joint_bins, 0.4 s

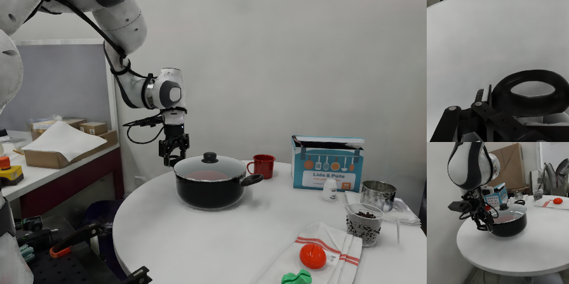R joints 32 47 -5 -94 5 140 104, 605 317 88, 0 1 -100, 98 19 0, 83. Camera 13 -484 440, 68 69 -26, 71 -70 0

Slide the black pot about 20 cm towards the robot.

133 103 128 91 126 140 132 125
